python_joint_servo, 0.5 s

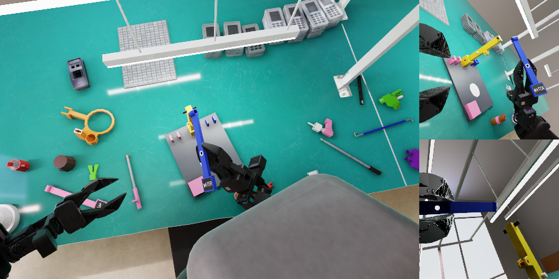R joints 22 -14 26 -103 -109 28 40, 320 39 246, 68 56 48, 3 63 -78, 20. L joints -32 83 -90 -74 14 -74 -2, 275 299 152, 36 -89 -27, -85 -20 -48, 45. Camera 168 51 861, 27 -6 -96, -21 -98 0
right.servo_j([0.377, -0.244, 0.453, -1.792, -1.894, 0.495, 0.698])
right.gripper.move(0.020)
left.servo_j([-0.553, 1.457, -1.571, -1.289, 0.246, -1.293, -0.033])
left.gripper.move(0.045)

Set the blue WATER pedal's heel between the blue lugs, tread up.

right.servo_j([0.373, -0.248, 0.453, -1.788, -1.895, 0.499, 0.698])
right.gripper.move(0.000)
left.servo_j([-0.684, 1.385, -1.504, -1.388, 0.159, -1.258, -0.175])
left.gripper.move(0.046)
